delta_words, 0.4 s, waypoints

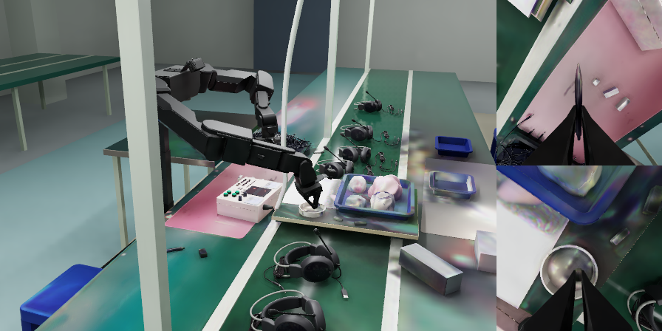R 230 715 1553, 31 95 9, 28 0 -96, 9. L 95 703 2029, 8 99 -13, -93 3 -36, 9. Camera 812, 0 34 94, 100 0 0

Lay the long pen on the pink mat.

R left 1 down 8 tipaway 0 close 6 L left 29 down 24 away 61 tipnear 1 ccw 14 close 6
